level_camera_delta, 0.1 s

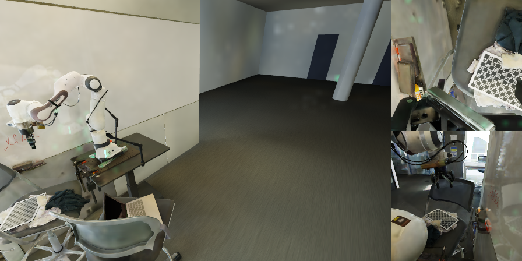R -1170 661 1139, -13 98 14, 66 19 -73, 88. Camera 1074, 0 43 90, 100 0 0

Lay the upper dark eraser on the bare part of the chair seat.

R451519513505500508500
